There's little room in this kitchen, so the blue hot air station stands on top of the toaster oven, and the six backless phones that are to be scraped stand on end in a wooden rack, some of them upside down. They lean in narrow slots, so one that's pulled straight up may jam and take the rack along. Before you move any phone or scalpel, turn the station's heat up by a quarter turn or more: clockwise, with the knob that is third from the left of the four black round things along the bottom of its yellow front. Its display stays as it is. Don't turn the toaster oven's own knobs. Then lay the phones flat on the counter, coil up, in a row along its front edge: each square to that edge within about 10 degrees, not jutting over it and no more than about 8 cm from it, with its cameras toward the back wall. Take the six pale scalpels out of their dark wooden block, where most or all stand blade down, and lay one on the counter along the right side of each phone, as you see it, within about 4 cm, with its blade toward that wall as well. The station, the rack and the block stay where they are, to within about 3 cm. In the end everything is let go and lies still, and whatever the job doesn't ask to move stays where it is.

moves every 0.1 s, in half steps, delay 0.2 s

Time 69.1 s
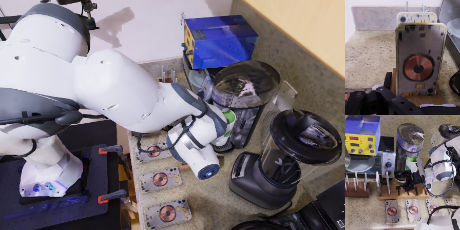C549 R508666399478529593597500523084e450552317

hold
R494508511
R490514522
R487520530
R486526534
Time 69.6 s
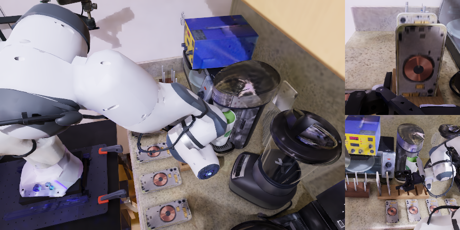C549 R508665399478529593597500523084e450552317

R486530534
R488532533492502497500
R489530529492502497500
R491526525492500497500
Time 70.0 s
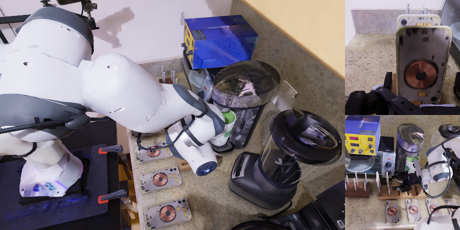C549 R507667404477527594597501524084e452554317

R493522518494500496500
R495520513494502496500
R497520508494502496500
R497518503494502496500
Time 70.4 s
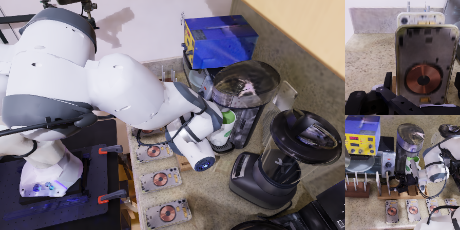C549 R506668407477527593597501524084e453555318

R496518502494502496500
R496516502494500496500
R496516502494500496500
R494512502
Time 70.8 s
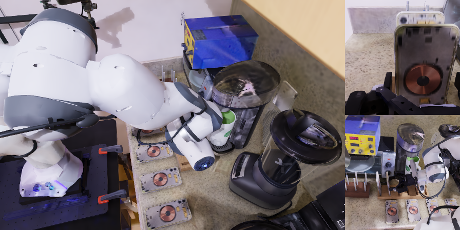C549 R506669408477528593597501523084e453555318

R494510502
R497504499
hold
R500498496
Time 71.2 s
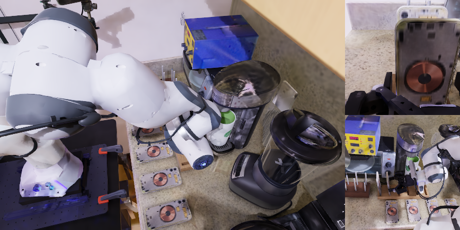C549 R506670409478530593597500523084e454555319

R500498496
R500498496
R500498496
R500498496
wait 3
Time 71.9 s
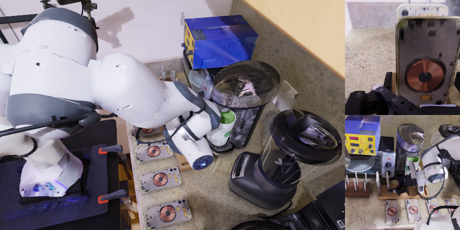C549 R506671408478530593597500523084e454555319

hold
R498498501503500501460
R498498501503500501460
R498498501505500502460
R499498498507500501460
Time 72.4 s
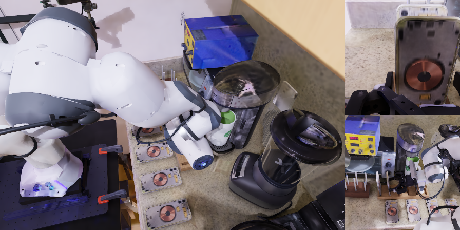C549 R506671408478530593597500523081e453555319

R499496498510500502460
R499494498512500503460
R501488497515500504490
R504482498515500504490
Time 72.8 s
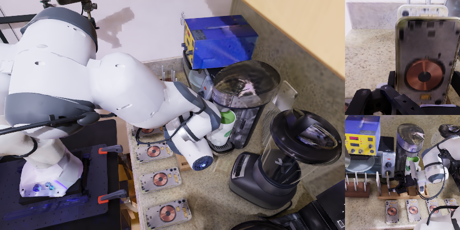C549 R506671408478530593597499523076e453555319

R502470499515500504490
R504460500515500504490
R505446502512500503490
R506434504510500502490
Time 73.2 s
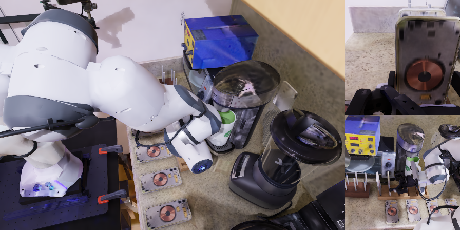C549 R505669407478526594597500523076e453555318

R492436497494498496490
R476444491476496491490
R453462483458492483490
R436480478442488477490
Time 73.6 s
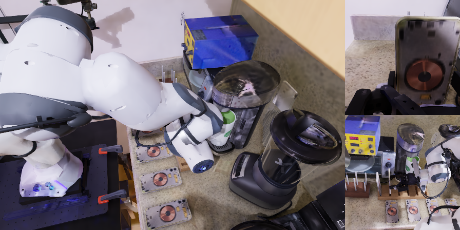C549 R505663407478524595597498524076e450552319

R422500475435482469490
R414516472430476465490
R411528475432468459490
R412534479435464456490
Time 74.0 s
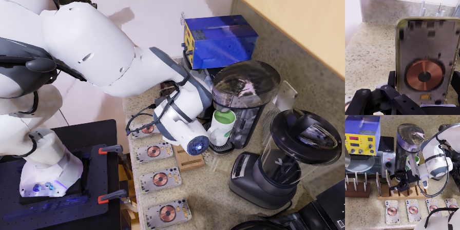C549 R498660405477546586595491531076e438539329

R416540486440456452490
R422542490446450449490
R428542500449442448490
R439542509454436448490
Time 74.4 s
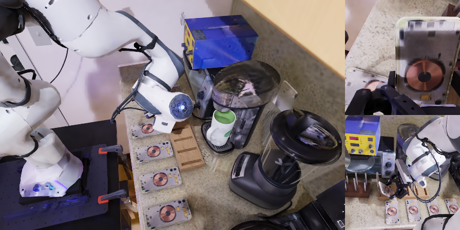C549 R487665405476570567587485548076e423531342

R449540522458430448490
R457538532461426449490
R468536542466420451490
R475534552469418453490
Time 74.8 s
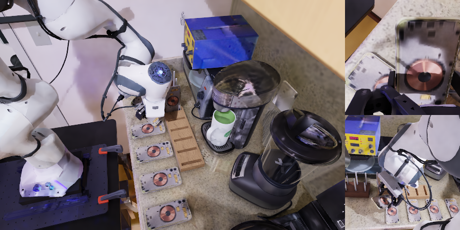C549 R475671407479589540563481575076e412528351

R484532564473418457490
R488532577476416460490
R491538589481418467490
R491546600485420470490
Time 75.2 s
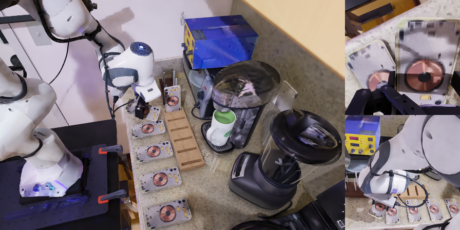C549 R468677410490599513521489597076e410528355

R495554589494442481490e623542512
R501562578500462489490e622548519
R503560562506480498490
R505552548508492503490
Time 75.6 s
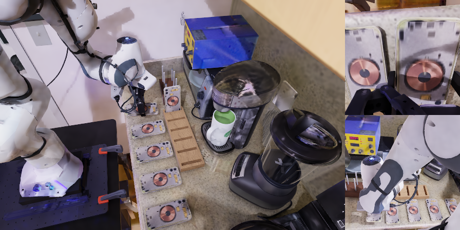C549 R466683417506600498481503598076e420531355

R507534543508498503490
R507518541510500502490
R507508541509500501490
R507504541508498499490
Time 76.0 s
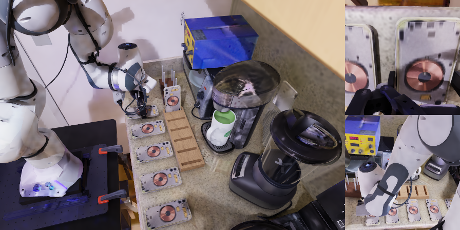C549 R466689418505600497476504597076e429535357

R506504539508498499490
R505504537508500499490
R503504532507500501490
R502504521
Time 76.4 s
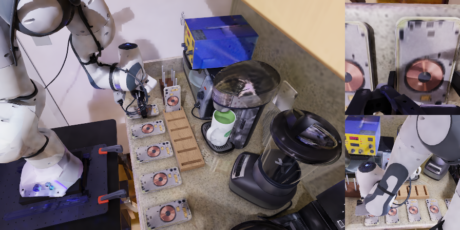C549 R466690420506600498475504597076e430535357

R502502510
hold
hold
hold
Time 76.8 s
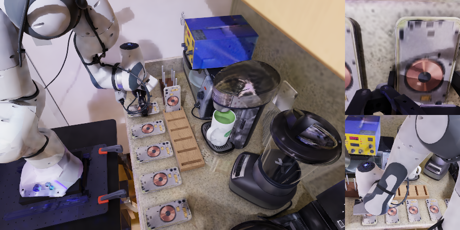C549 R466690424505600501475501597076e433537357

hold
hold
hold
hold
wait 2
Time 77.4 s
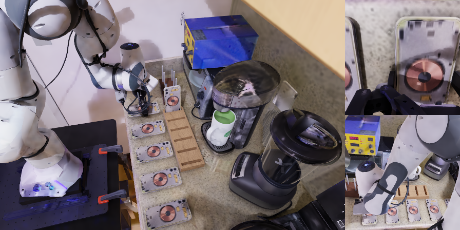C549 R467690424505600501476500597076e433537357

hold
hold
R498500496
R498500496499500498514
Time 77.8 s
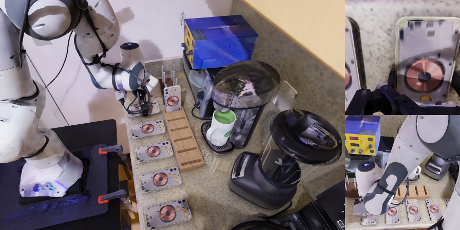C549 R467690424505600501476500597076e433537357

R498498496499500498508
R499498498499500498508
R499496498
R499490498
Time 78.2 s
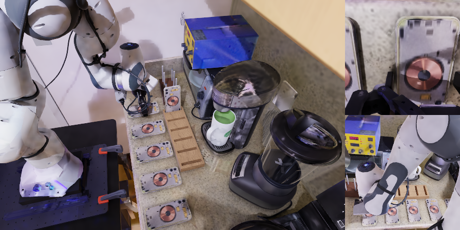C549 R466690424505600501475500597081e433537357

R499486498
R499476498
R498468496
R498456494
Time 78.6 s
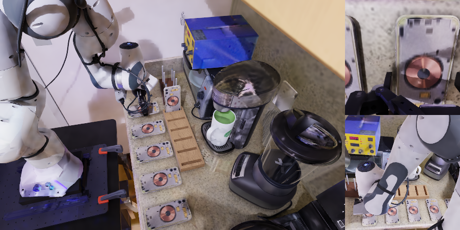C549 R467689424506600501475500597084e432536357

R498446490
R501432467498516510500
R504422444499534518500
R515428418504556529500
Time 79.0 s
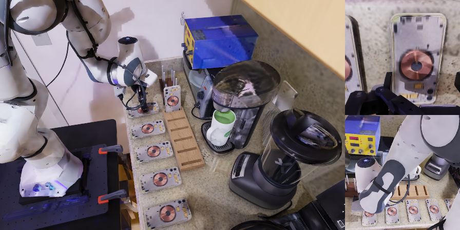C549 R467683426505600503477498597084e426533355

R521436397507574536500e379472507
R533450394511584541500e423484498
R541462404516588543500
R553476425523586542500
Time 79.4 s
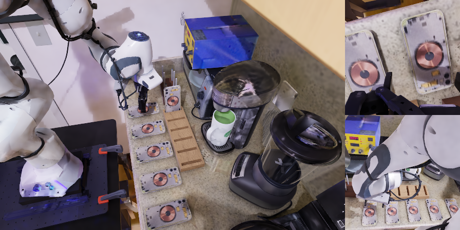C549 R470674415492599506508494600084e413529354

R560484448531584546500
R572486475538578547500
R582488497544576546500
R588490523549572548500
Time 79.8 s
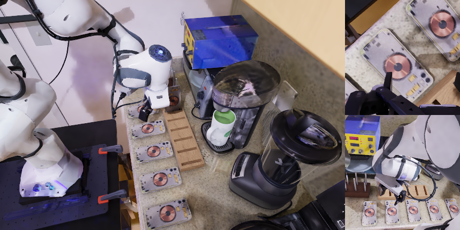C549 R479670399481596521553492585084e410528351

R590490537554568549500
R589488551560560548500
R589488555564556547500
R582486558567546545500
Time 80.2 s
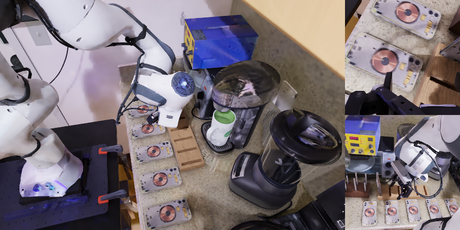C549 R491668397477585548581490558084e422531343

R574486560571540543500
R561488556574532540500
R551490552576526535500
R535500557560516524500
